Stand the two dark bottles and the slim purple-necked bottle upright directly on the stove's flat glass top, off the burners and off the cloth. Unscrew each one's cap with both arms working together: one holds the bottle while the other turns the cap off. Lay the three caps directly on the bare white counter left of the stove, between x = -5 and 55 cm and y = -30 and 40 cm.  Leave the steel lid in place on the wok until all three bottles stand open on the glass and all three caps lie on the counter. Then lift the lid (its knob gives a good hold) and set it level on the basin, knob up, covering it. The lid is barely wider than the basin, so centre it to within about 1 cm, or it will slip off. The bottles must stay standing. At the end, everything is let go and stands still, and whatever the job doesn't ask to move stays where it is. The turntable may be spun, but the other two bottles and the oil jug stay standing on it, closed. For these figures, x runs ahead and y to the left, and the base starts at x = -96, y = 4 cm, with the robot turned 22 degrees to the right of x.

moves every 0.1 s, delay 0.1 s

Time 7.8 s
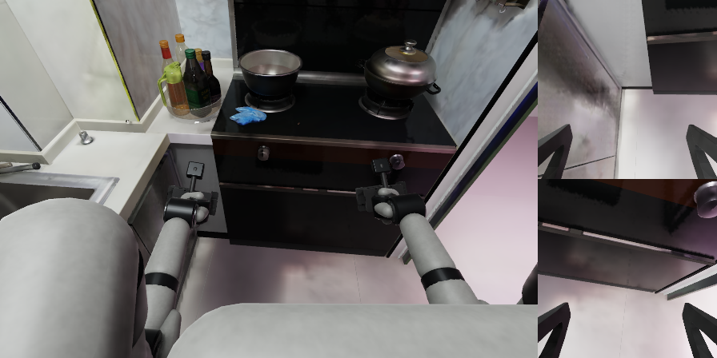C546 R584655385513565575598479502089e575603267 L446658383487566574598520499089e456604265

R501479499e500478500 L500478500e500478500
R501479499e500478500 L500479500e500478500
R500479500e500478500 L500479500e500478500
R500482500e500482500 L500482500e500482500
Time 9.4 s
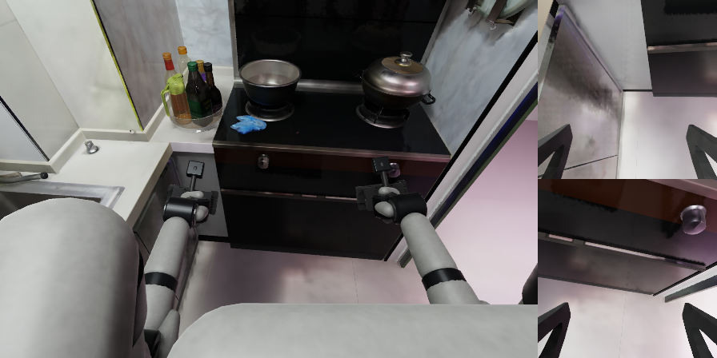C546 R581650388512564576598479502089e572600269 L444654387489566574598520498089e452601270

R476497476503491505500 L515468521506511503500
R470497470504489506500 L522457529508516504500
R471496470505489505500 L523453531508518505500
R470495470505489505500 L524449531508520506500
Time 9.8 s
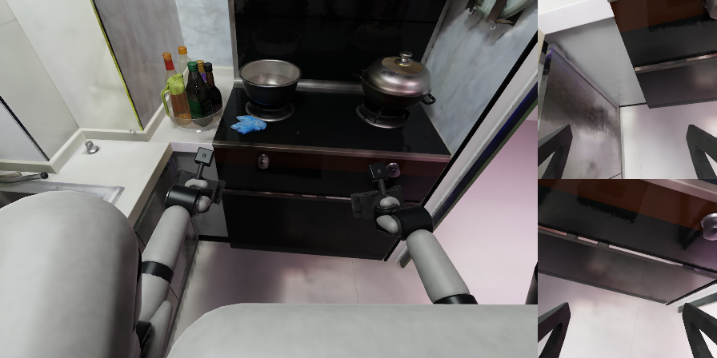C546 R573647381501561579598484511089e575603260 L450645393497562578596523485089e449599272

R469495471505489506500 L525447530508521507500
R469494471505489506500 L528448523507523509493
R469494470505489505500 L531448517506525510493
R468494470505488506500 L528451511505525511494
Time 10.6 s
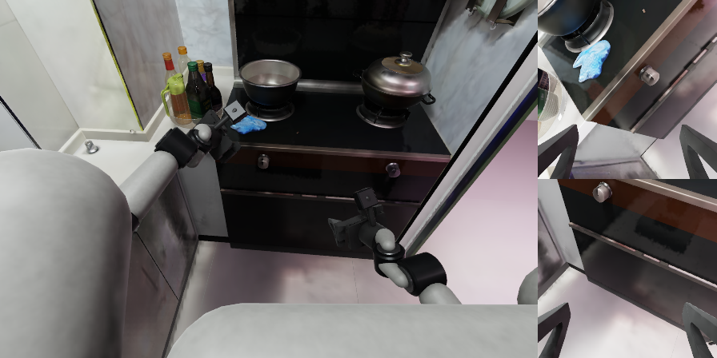C546 R549641360469547583592494538089e580602236 L473611405536557574561546435079e432580284

R469493470505489506500 L492470476495524521500
R469492470505489506500 L477477471493520521495
R469492470505489505500 L472480469492516520500
R469492470505488505500 L465482466490513519495
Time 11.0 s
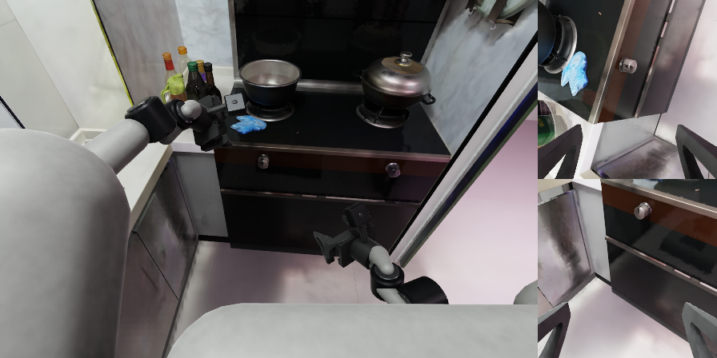C546 R537638349453537580586498551089e582600227 L472600396542572556523551417073e420563285

R469491471506488505500e515488493 L461483462489513519500
R470491471506489505500e518487497 L456482461489509517500
R471492471505489505500 L456483461490505515500
R473492472505490505500 L457484461490504513495
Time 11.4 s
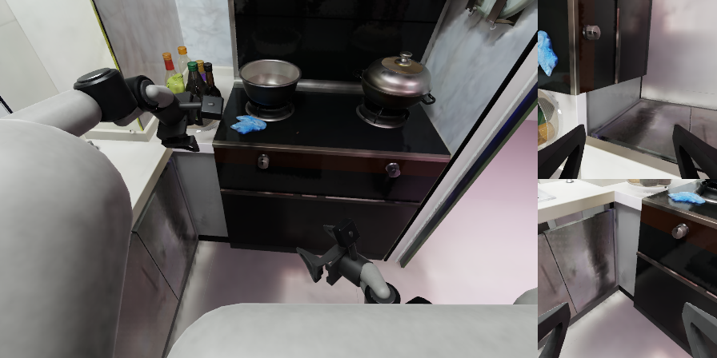C546 R522634336437526573576499565089e586596224 L455594379527589536495539408068e410543277

R472491472505490505500 L457482461490503512495
R479494479503492504500e514491508 L457481459490501511495
R486495486502495503500e517491513 L459481458490500510500
R497498497502498500500 L460481457490500509500
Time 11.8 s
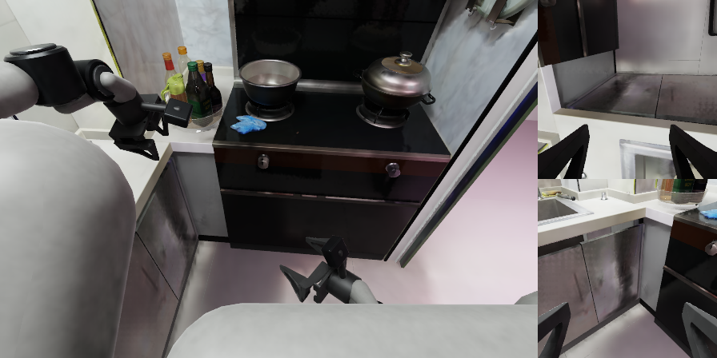C546 R512631326427518566567501574089e589593223 L439588364514596522488524404062e406525266

R501498501 L462481457490500508500
Re509494510 L465483453490498506500
Re511493512 L467483451490497505500
R501498501 L472483457492498505494
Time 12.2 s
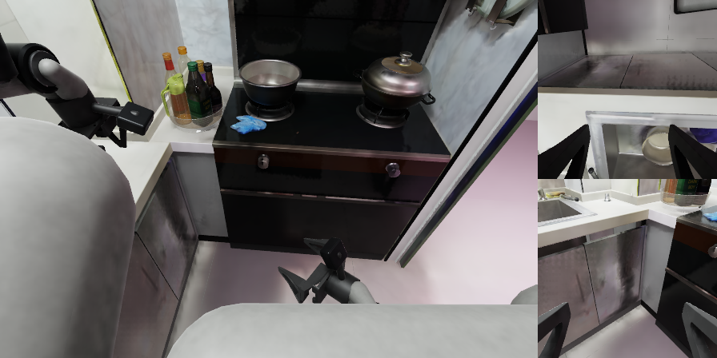C546 R511631326427518566567500574089e592592226 L426582348506599511488511401061e408508256

R501498501 L476484464493498504494
L486490474495499502500
Re509494510 L492493483497500501500
Re508494510 L499496492
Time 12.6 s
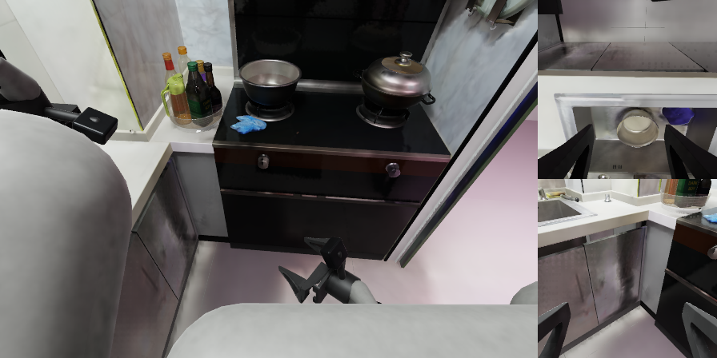C546 R511631326427517566567500575089e594591227 L415577334500600501491501400055e414496248

L501497497
L502499499
L502499499
L502499499
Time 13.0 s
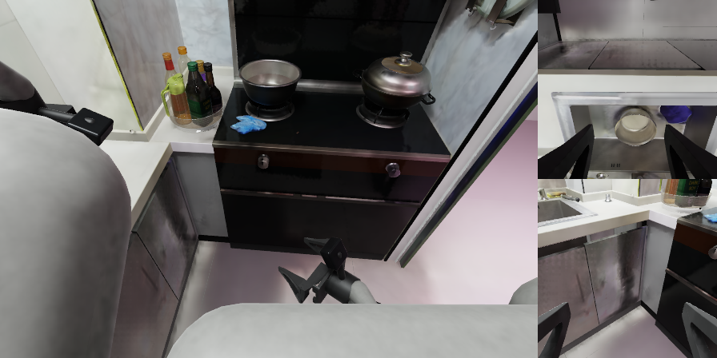C546 R511631326426517565566500575089e595590229 L415577333499600501491501400055e414495247

L502499499
L502499499
hold
hold
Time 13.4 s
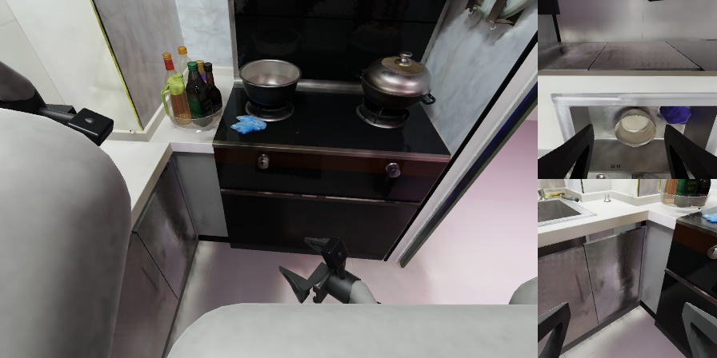C546 R512631326427517566567500575089e595590230 L415577332500600500491500400055e414495247

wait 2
B505501498
B510502496
B514503496
B517504495
B518504495
B519505495
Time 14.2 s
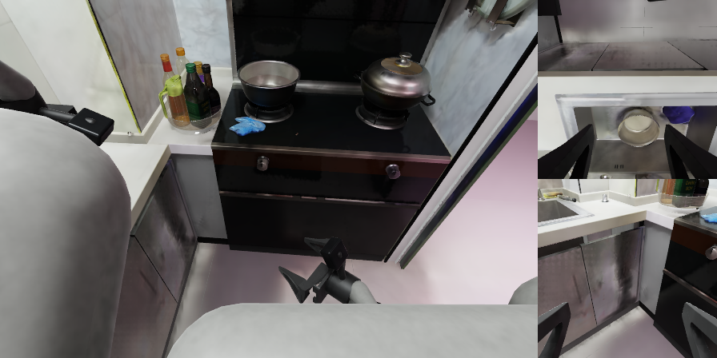C545 R514631324427517566567500575089e598590227 L418577330500600500491500400055e417495244

B519505495
B519505495
B519505495
B519504495
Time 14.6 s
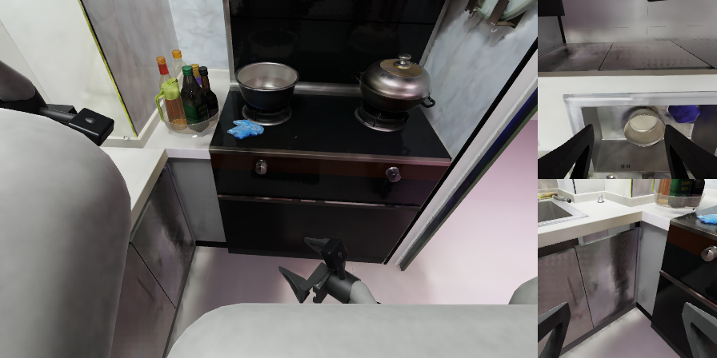C546 R514633322427517566567500575089e598592226 L417579328500600500491500400055e417497243

B519504496
B518504496
B518505495
B518505495
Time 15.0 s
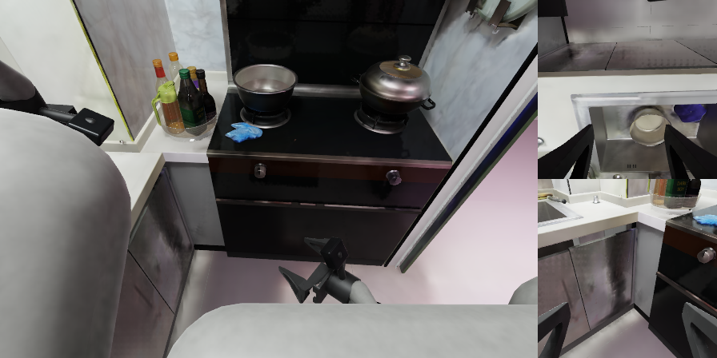C546 R515634323426517565566500575089e599593227 L418580329500600500491500400055e418498243

B519505495
B519505495
B519505495
B519505495
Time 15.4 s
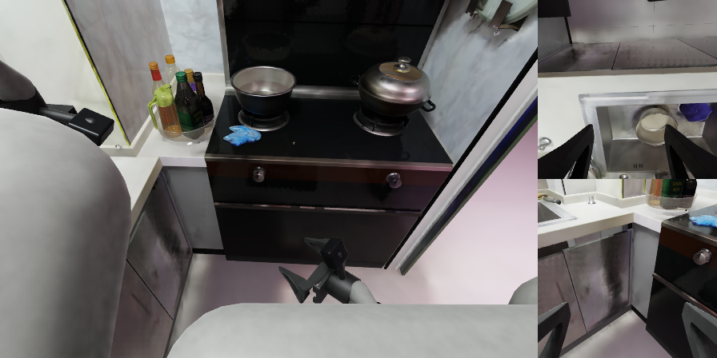C547 R511638320425517564565500576089e597597226 L415584324500600500493500400055e416502239

B519505496
B519505496
B518505495
B518504495
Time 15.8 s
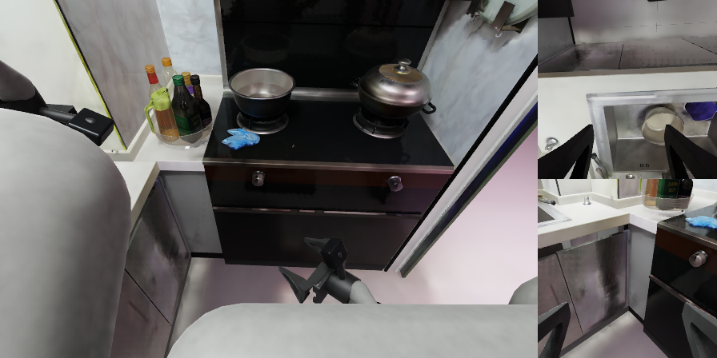C546 R516629324426517565566500575089e601589228 L419575329500600500492500400055e420493243

B518504495
B519504495
B519505495
B519505495
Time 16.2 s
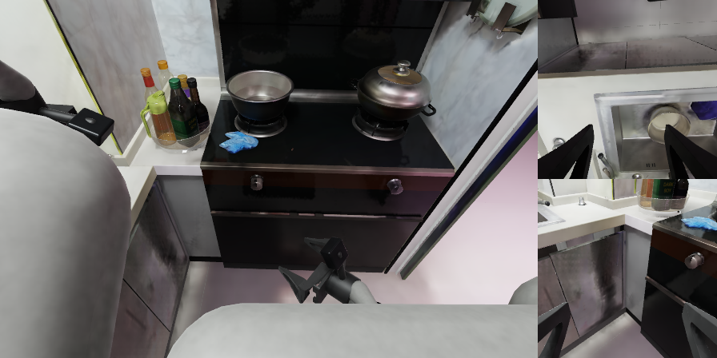C546 R515633322426517565566500575089e599592226 L418579328500600500491500400055e418497242

B519505495
B519505496
B519505496
B518505495
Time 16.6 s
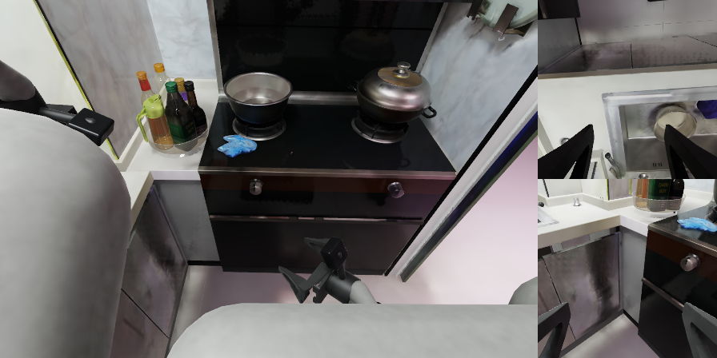C545 R511633327427517566567500575089e595592230 L415579333500600500491500400055e414497247

B518505495
B518505495
B519504495
B519504495
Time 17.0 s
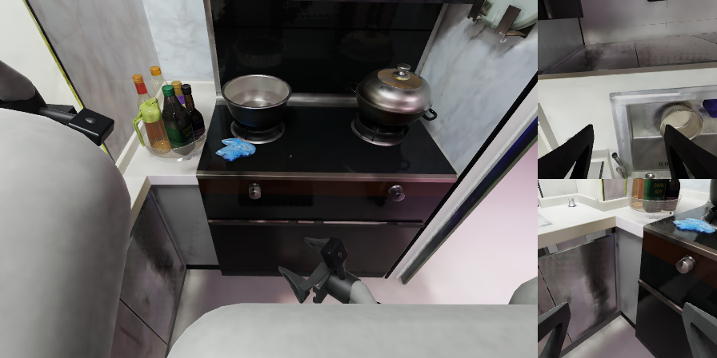C546 R515633323426517564565500576089e601592228 L419579328500600500492500400055e419497242

B519504496
B519505495
B518505495
B518505495
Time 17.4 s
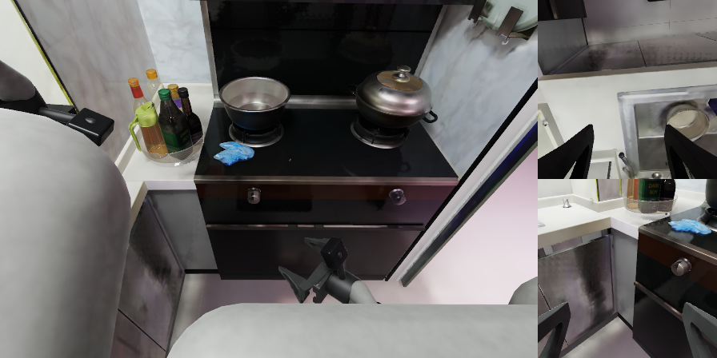C546 R514632325426517565566500575089e598592229 L418578330500600500491500400055e417496245

B518505495
B519505496
B519505496
B519505495
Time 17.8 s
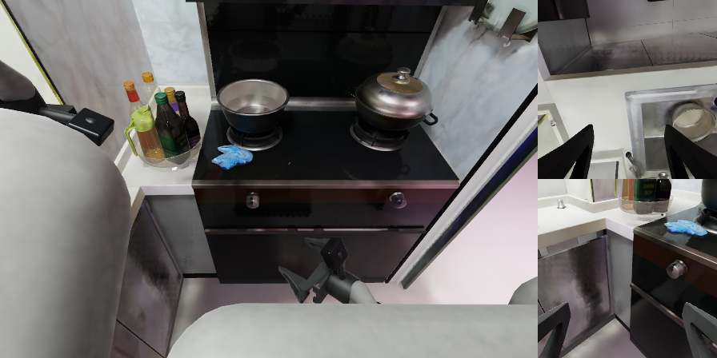C545 R514632323427517566567500574089e598591226 L418578330500600500490500400055e417496244

B519505495
B519505495
B518505495
B518505495
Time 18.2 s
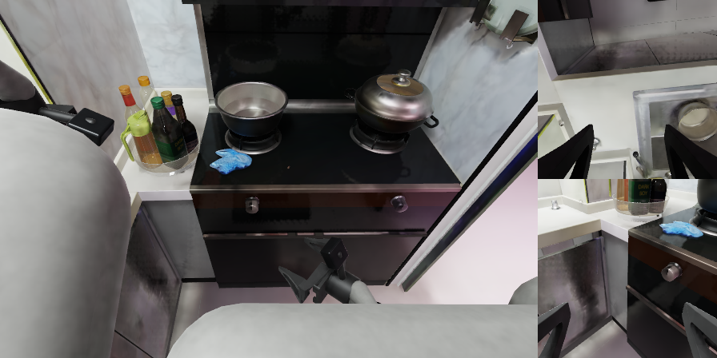C546 R517635322425517564565500576089e603594227 L421581326500600500492500400055e421499241

B518504495
B519504495
B519504496
B519505496
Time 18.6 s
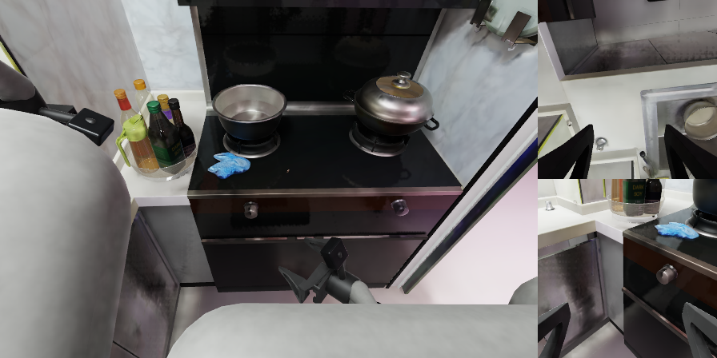C546 R514639320427517566567500574089e597599223 L418585327500600500490500401055e416503242

B519505495
B518505495
B518505495
B518505495
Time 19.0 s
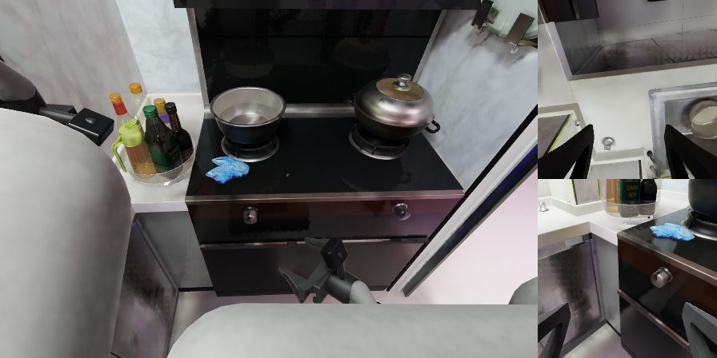C545 R512632326426517565566500575089e596591230 L415578332500600500491500400055e415496247

B519505495
B519505496
B519505495
B519505495
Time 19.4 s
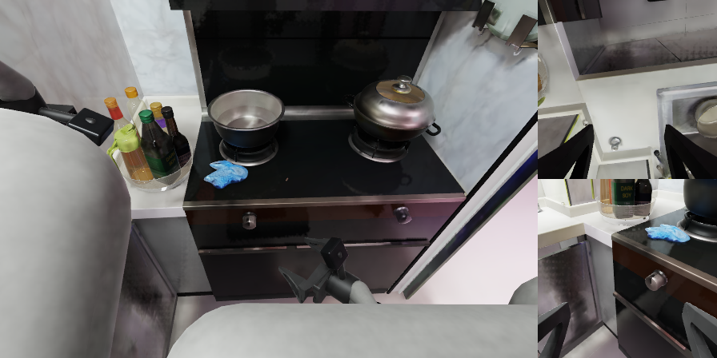C546 R516632328425517564565500576089e601592233 L419578332500600500492500400055e420496246

B518505495
B518505495
B518505496
B518504496
